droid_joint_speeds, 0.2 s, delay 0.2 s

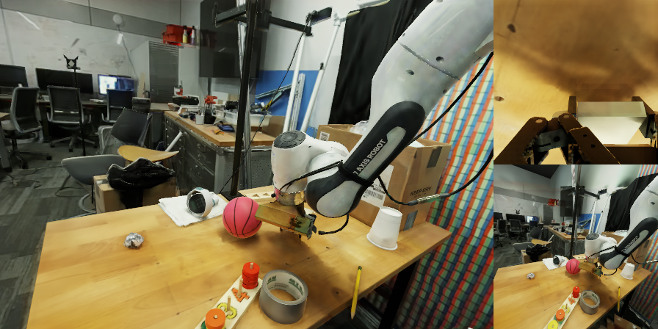R joints -5 22 4 -126 -56 150 107, 585 -56 20, 20 -39 -90, 87 49 -2, 53. Camera 131 433 418, 80 -53 -30, -52 -85 10

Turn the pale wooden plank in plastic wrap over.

[-0.02, 0.01, 0.02, 0.01, 0.01, 0.00, 0.02, 0.85]
